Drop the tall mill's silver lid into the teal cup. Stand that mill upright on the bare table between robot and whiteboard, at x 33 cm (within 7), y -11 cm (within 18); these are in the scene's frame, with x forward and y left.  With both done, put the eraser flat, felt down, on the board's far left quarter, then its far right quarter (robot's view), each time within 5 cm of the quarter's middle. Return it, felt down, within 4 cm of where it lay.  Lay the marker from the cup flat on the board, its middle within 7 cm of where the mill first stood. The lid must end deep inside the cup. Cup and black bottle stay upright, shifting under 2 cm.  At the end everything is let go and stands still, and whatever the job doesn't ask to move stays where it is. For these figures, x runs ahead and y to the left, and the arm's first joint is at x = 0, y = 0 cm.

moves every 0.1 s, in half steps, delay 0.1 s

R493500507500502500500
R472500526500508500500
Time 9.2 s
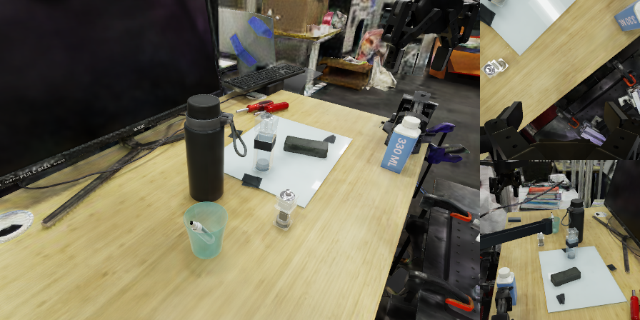C534 R574538375500600498597500524085

R439504555500518500500
R401512587501528499500
R359526616501536499500
R323546636501544499500
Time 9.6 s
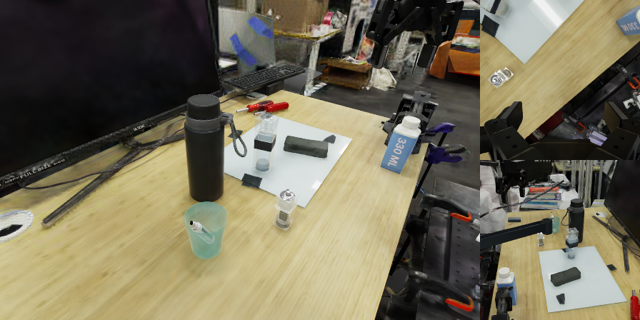C534 R566538382500600498599500516085

R295572643503550500500
R335564611501540499500
R326584603503540500500
R326600592501540499500
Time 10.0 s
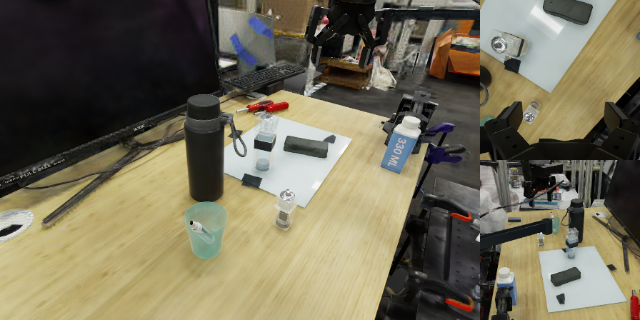C534 R544545398500600499600500498085

R323612586501540499500
R335614573501536499500
R370596554500528500500
R413568533500520500500
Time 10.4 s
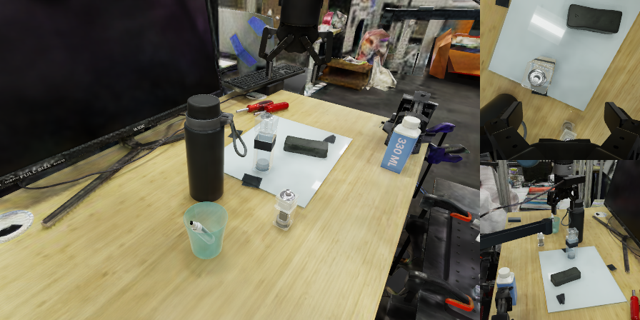C534 R523558409500600500598500481085

R448544518500512500500
R474524508500506500500
R489514502
R494508500
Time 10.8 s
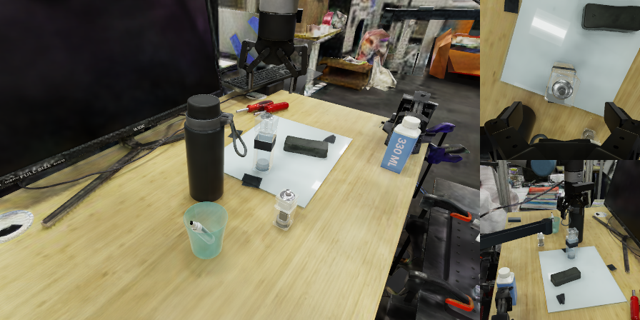C534 R518562411500600500597500477085

R497506500
R499504499
hold
hold
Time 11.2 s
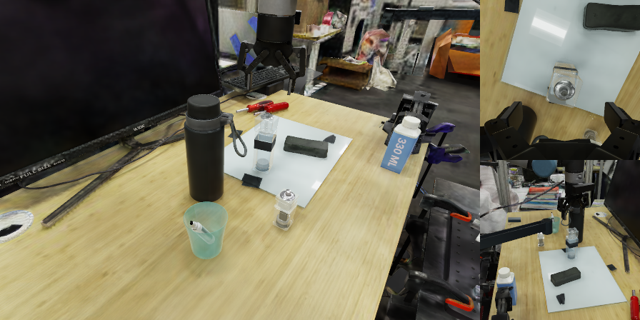C534 R518563411500600500597500477085

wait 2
R501524501
R504570502
R504592502
R506582500
R506560500
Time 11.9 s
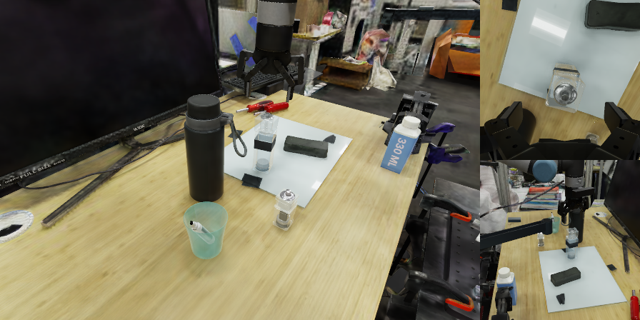C534 R518571411500600500597500477085

R506536500
R506520500
R504512502
R504506502
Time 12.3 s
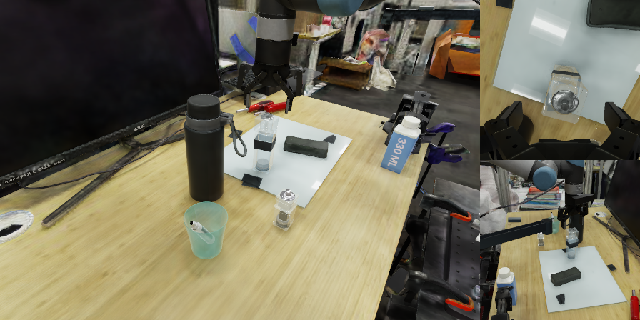C534 R518574411500600500597500477085

hold
hold
hold
hold
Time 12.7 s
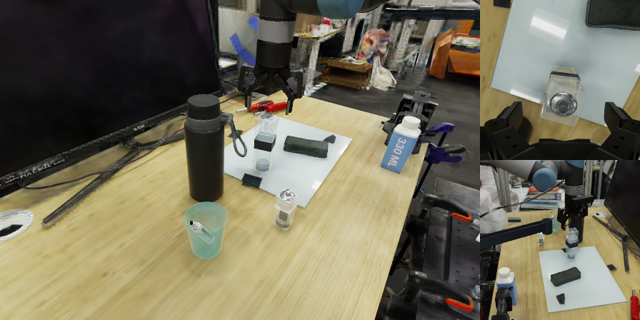C534 R518575411500600500597500477085

hold
R499496499500500500460
R499496499500500500460
R499496499500500500460
R497496500
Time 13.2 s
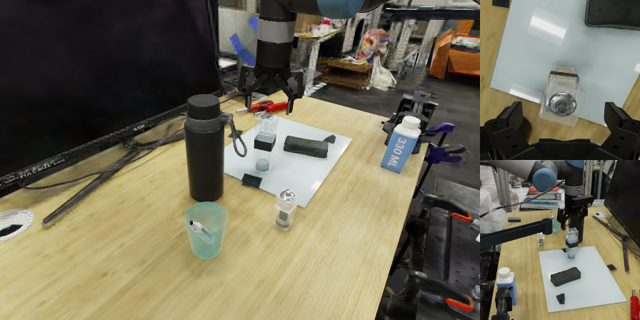C534 R519575411500600499597500477075

R497496500501500501460
R497496500501500501460
R499496501501500501460
R500496500500500500460
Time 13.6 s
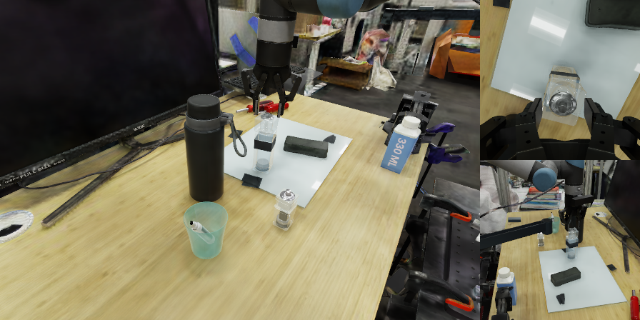C534 R518574411500600500597500477038

R500498500500500500462
R500498500500500500474
R500500500500500500488
R500500500500500500491
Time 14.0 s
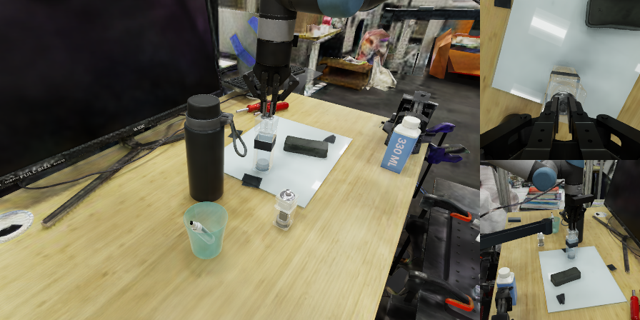C534 R518574411500600500597500477009

R500500500500500500491
R500500500500500500491
R502468487
R508400459
R519332430
R524316420
R522352433
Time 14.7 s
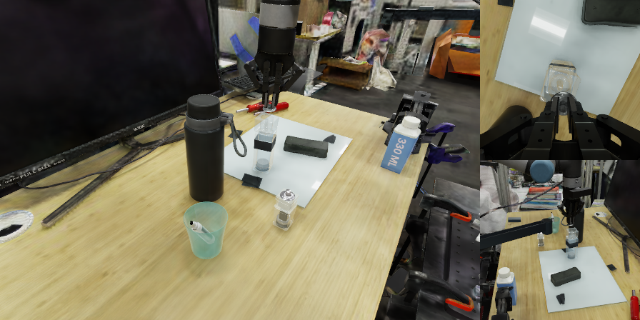C534 R519561406500600500597500477009

R517402454
R511446473
R505474487
R503488494
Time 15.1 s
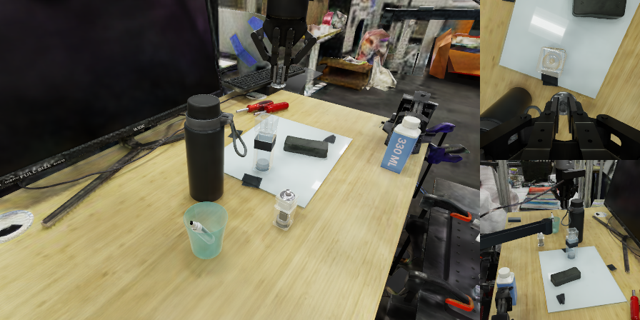C534 R521549400500600500597500477009

R501496499
hold
hold
R499504501
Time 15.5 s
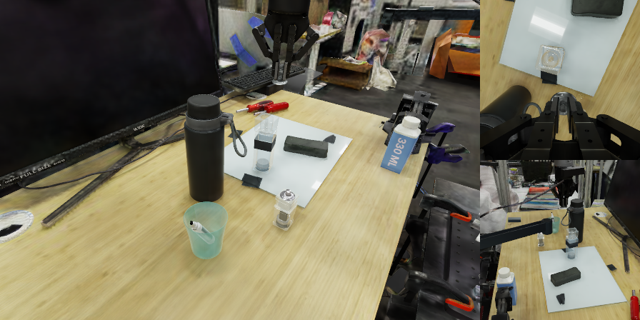C534 R521548400500600500597500477009

R499504501
R499504501
R499504501
R499504501
R500504500
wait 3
R479510481
R426530424
R361560340
R370554350
R333578275
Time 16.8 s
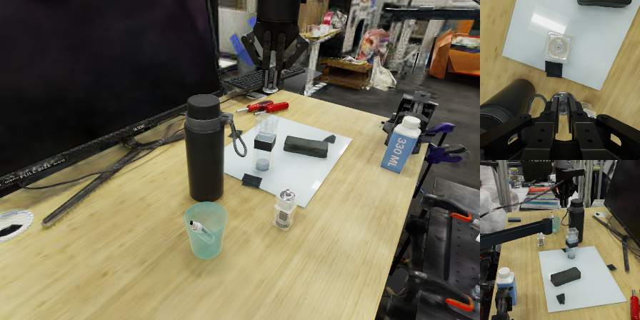C534 R511553389500600500597500477009

R374560319
R359578259
R397558311
R398568280
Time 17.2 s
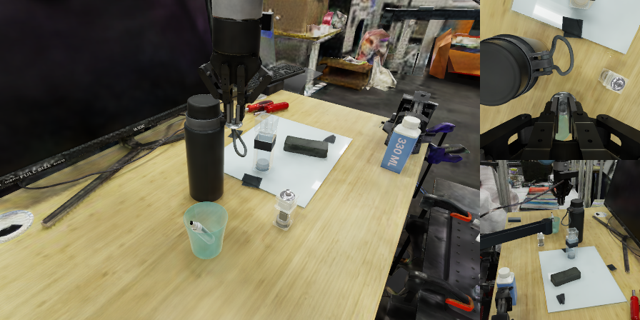C534 R495562364500600500597500477009

R419560302
R441544350
R462528401
R479514446
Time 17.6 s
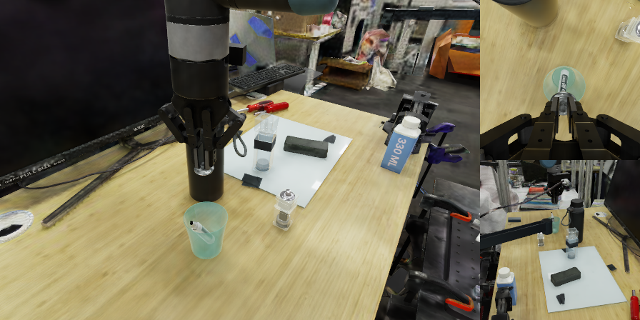C534 R486569342500600500597500477009

R489504474
R495500491
R499496501
R501496507
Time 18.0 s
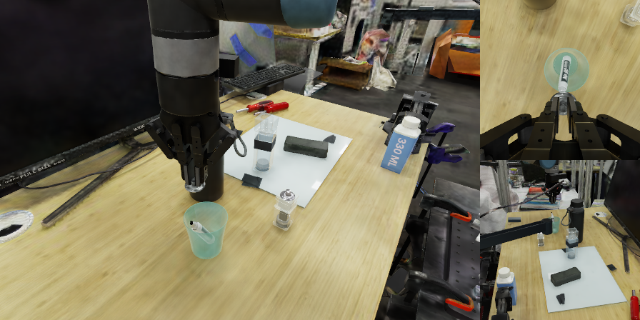C534 R484570339500600500597500477009

R502496511
R504496510
R503496509
R503496506
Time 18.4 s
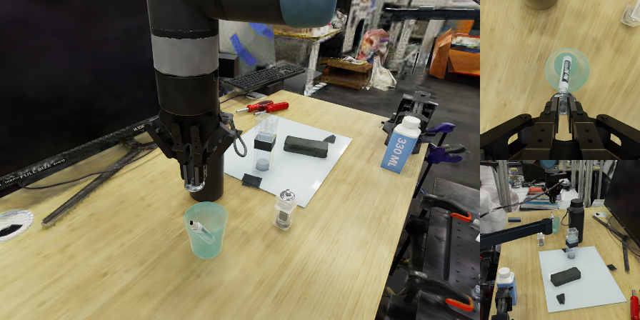C534 R484570339500600500597500477009

R503498503
hold
hold
hold
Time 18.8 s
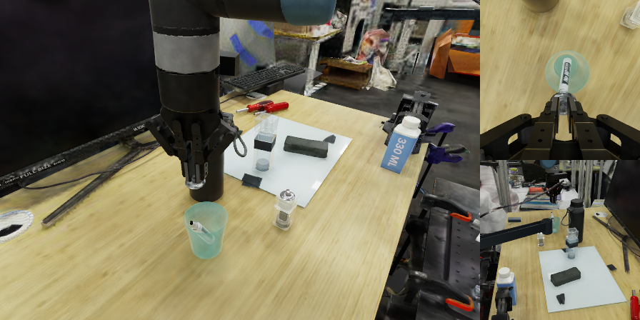C534 R484569340500600500597500477009

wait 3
R504530504
R516592520
R532652531
R539668535
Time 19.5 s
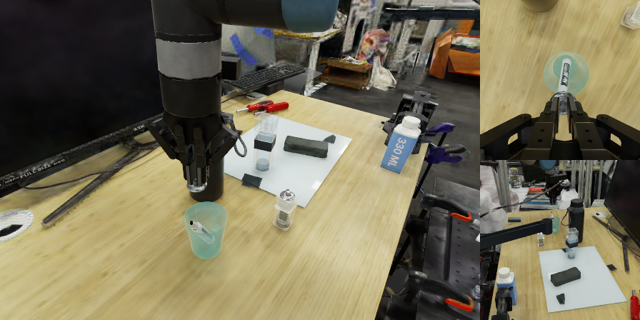C534 R486578342500600500597500477009

R533636529
R523592519
R514552512
R508528506
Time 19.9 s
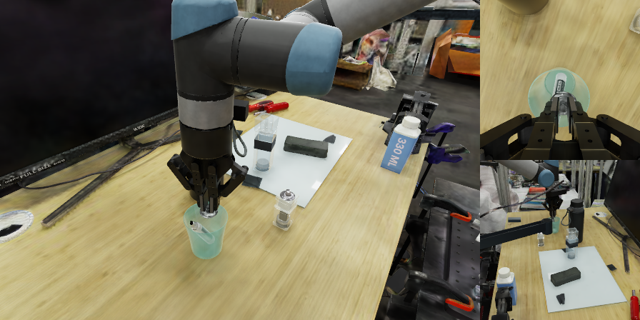C534 R489590344500600500597500477009

R503514503
hold
R497496500
R496492498
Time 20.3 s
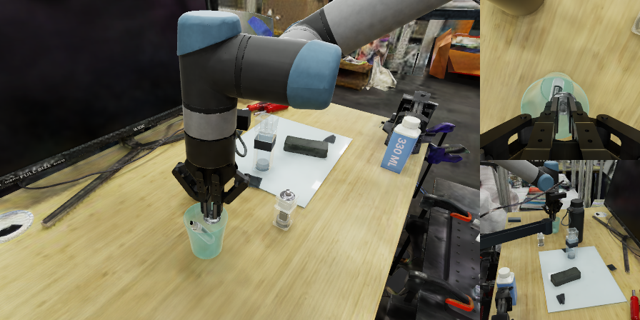C534 R490593345500600500597500477009

R496490498
R496490498
R497492500
R499494499
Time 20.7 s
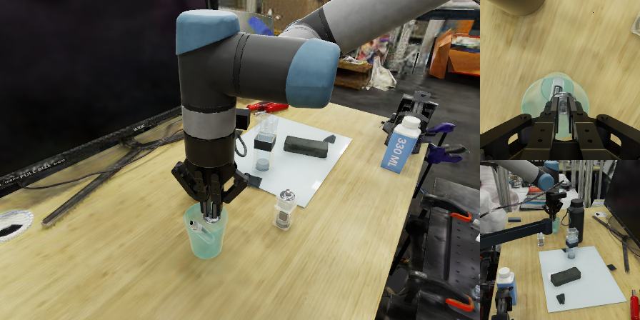C534 R490592345500600500597500477009

R499496499
R499496499
hold
hold
R500498500500500500540
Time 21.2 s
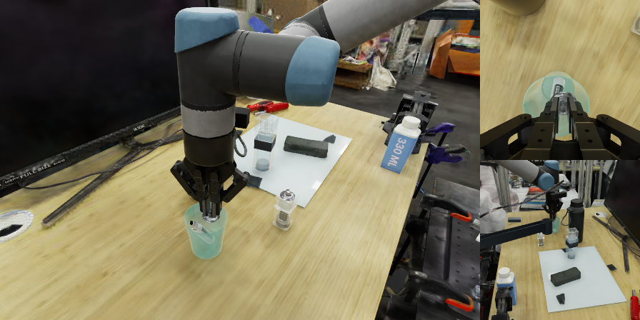C534 R490592345500600500597500477009

R500500500500500500540
R500500500500500500540
R500500500500500500540
R500500500500500500540
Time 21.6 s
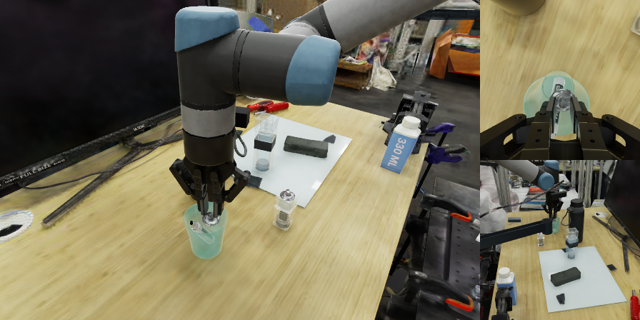C534 R490592345500600500597500477031

R500500500500500500540
R500500500500500500540
R500500500500500500536
R500500500500500500531
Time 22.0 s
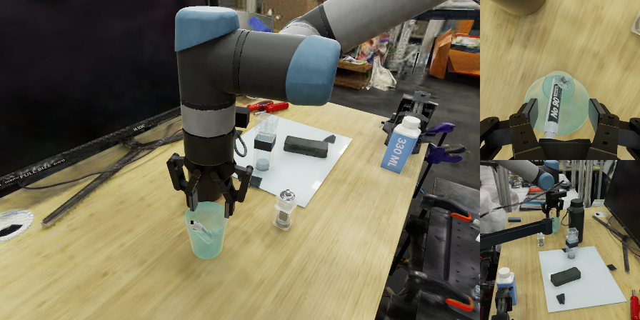C534 R490592345500600500597500477065

R500500500500500500520
R500500500500500500506
hold
hold
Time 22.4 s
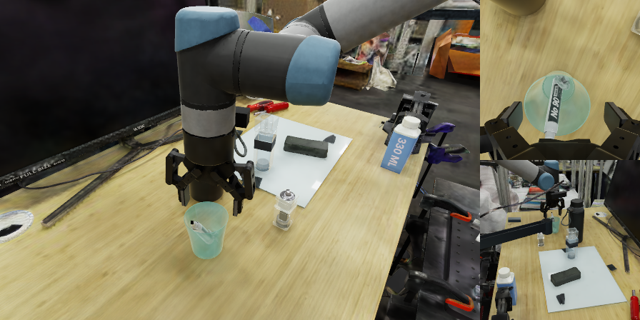C534 R490592345500600500597500477085

R519484520500502500500
R567446569500508500500
R635404623500516500500
R697374658500524500500
R674396633499520499500
R687402621499522499500
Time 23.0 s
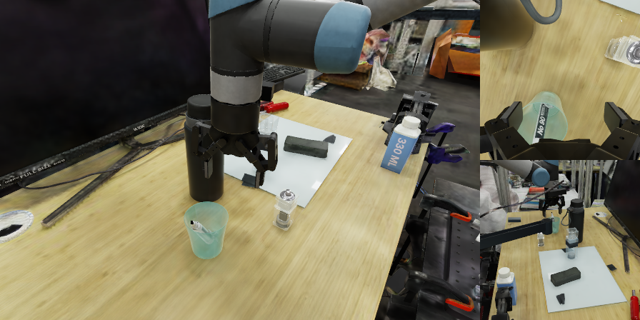C534 R508578361500600500595500470085

R660428589499518499500
R618452559499512499500
R578472536500508500500
R545488518
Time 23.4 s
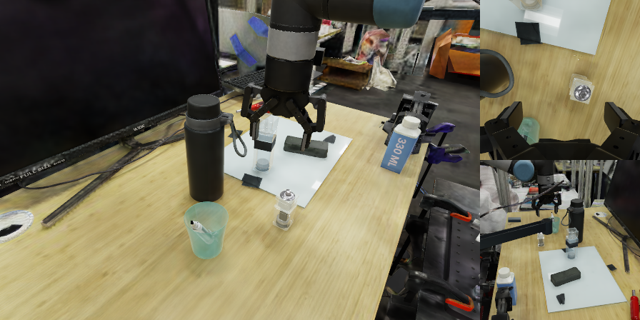C534 R522571370500600500593500464085

R524496508
R513502505
R507504502
R506504500
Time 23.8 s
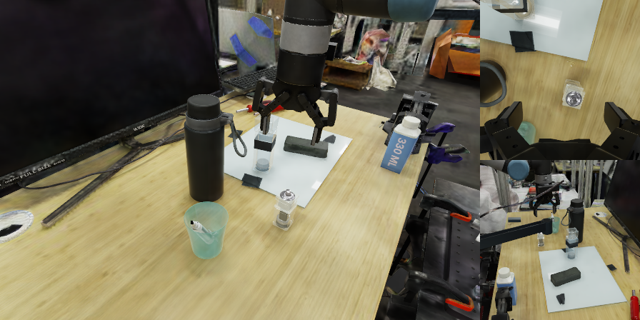C534 R525570371499600500593501463085

R503504500
hold
hold
hold
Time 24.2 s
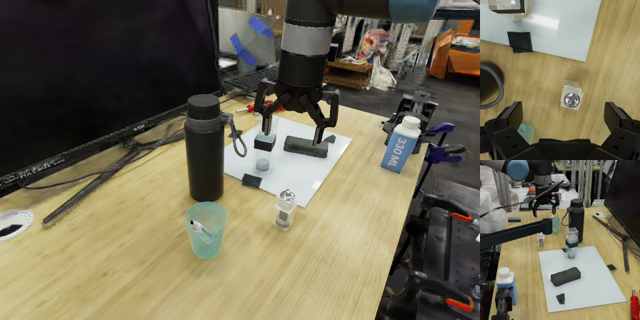C534 R526570371500600500593500463085

hold
R482498548500504500500
R457498656500516500500
R445504766500528500500
R453504745500526500500
R465510741500524500500
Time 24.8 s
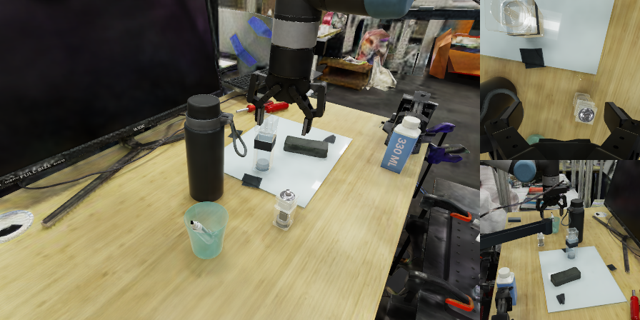C534 R520570390500600500590500457085

R482510668499516499500
R491508607499510499500
R497504561499506499500
R498502530
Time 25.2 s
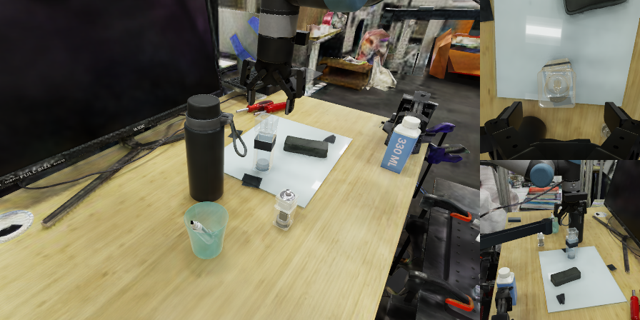C534 R518572409500600500587500451085

R498500516
R498500507
hold
hold
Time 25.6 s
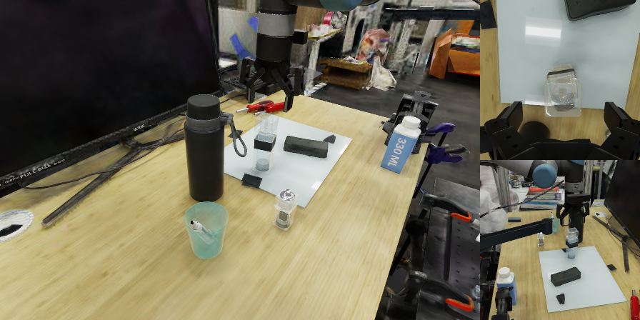C534 R518572411500600500587500450085

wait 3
R500526500
R501572499501496501500
R501596499
R503586497
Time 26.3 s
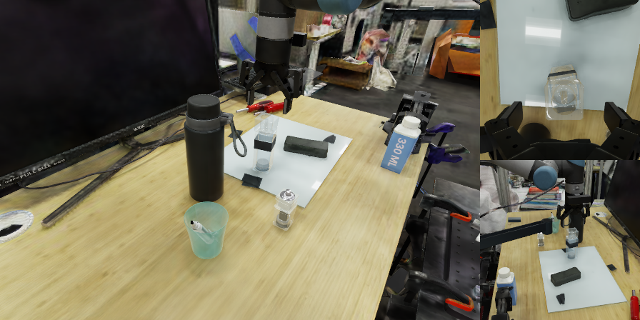C534 R518576411500600500587500451085

R503562497
R503536497
R503520497
R501510499
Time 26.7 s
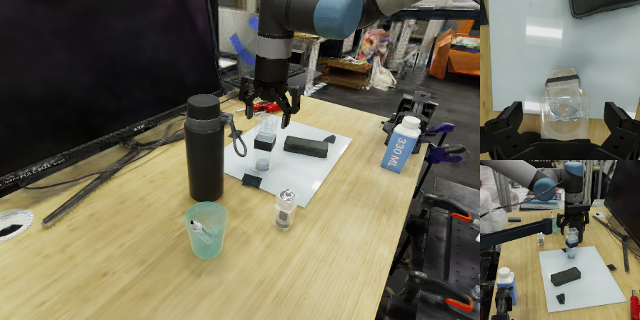C534 R518583411500600500588500452085

R501506499
hold
hold
hold
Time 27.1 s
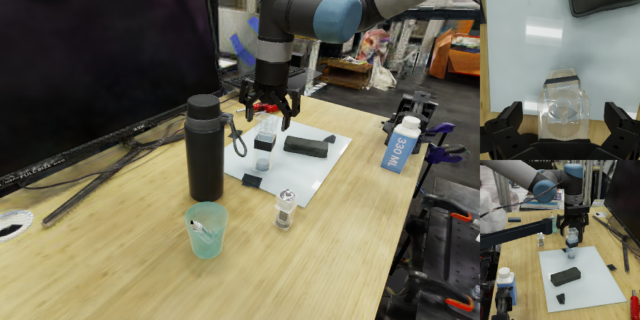C534 R518584411500600500588500452085

hold
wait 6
R499496501500500500460
R499496501500500500460
R500496500500500500460
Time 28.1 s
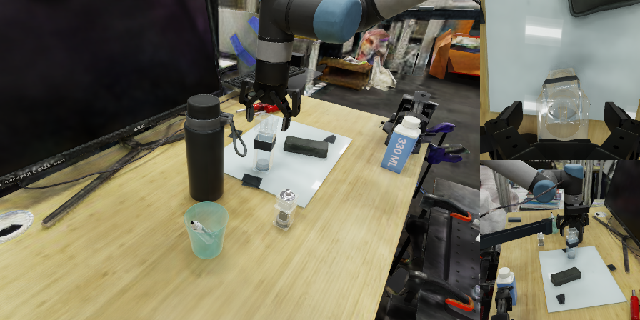C534 R518584411500600500588500452080

hold
R500498500500500500460
R500498500500500500460
R500498500500500500460
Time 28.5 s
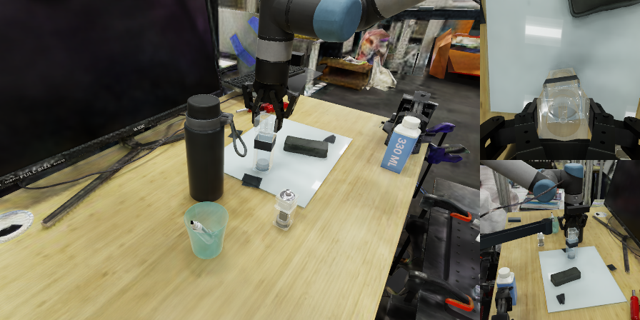C534 R518583411500600500588500452045

R500500500500500500460
R500488500500500500460
R500476500500500500460
R500474500500500500460
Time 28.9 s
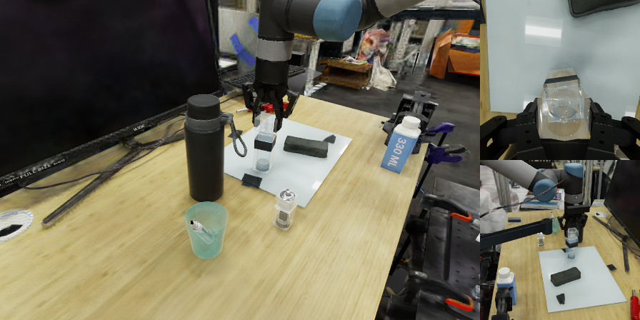C534 R518583411500600500588500452044

R500478500
R500486500
R500492500
R499496501
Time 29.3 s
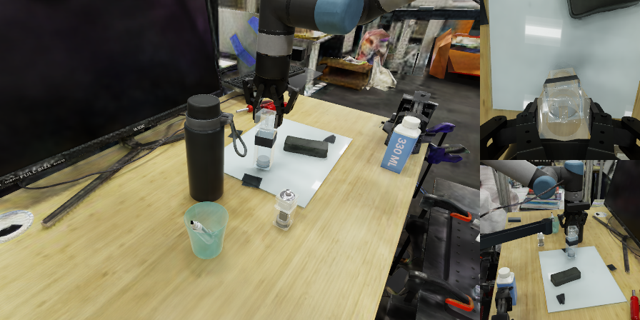C534 R518580410500600500588500452044

hold
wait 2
R518498502500504500490
R565490508500516500490
R634482511500534500490
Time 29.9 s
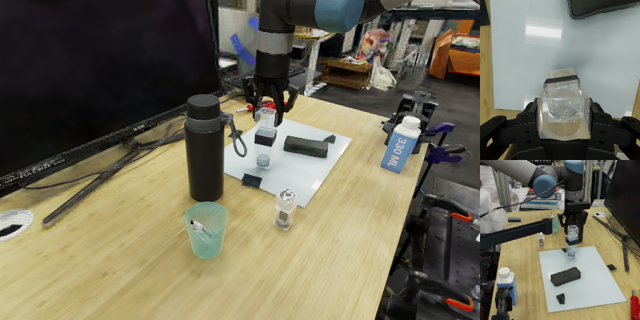C534 R519580411500600500587500451044

R709478507500552500490
R769480489500568500490
R724488484500558500490
R742502460500564500490
